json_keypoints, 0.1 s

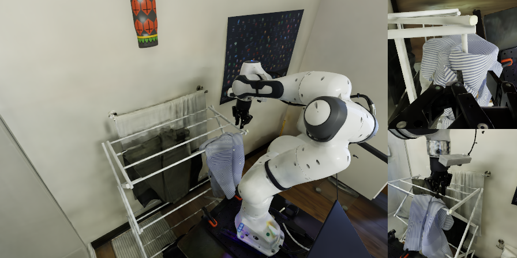R 289 -269 313, 0 5 -100, -96 28 1, 32. Camera -177 556 964, 56 -57 -60, -71 -70 0
{"arm": {"points": [288.9, -275.2, 432.5, 314.2, -276.3, 312.3, 263.9, -261.8, 313.0]}}

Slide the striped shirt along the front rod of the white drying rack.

{"arm": {"points": [291.2, -295.3, 424.8, 317.5, -296.5, 304.8, 265.8, -284.9, 305.0]}}
